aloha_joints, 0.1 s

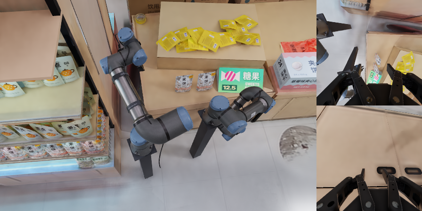R joints -167 -203 -104 60 138 119, 135 -568 489, 78 -8 -62, 11 99 0, 50. L joints -85 -69 -100 -100 77 -74, 352 112 1309, 4 -23 -97, 98 -19 9, 70. Camera -491 361 2463, 42 -18 -89, -39 -92 0
[-1.476, -1.201, -1.744, -1.754, 1.342, -1.287, 0.80, -2.911, -3.545, -1.818, 1.051, 2.404, 2.076, 0.57]

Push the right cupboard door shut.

done
